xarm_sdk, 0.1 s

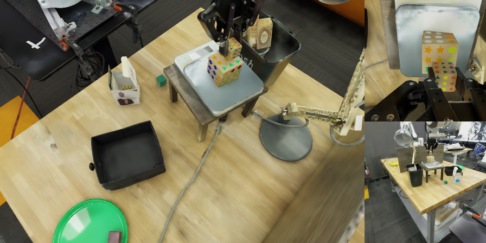R 693 17 268, 20 -6 -98, 29 96 0, 30. Camera 852 -312 618, -30 34 -89, 75 66 0
arm.set_servo_cartesian([692.6, 17.4, 268.0, 179.9, 12.1, 163.1])
arm.set_gripper_position(287)

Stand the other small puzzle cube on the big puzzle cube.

arm.set_servo_cartesian([689.0, 16.9, 267.4, 180.0, 11.9, 163.0])
arm.set_gripper_position(0)
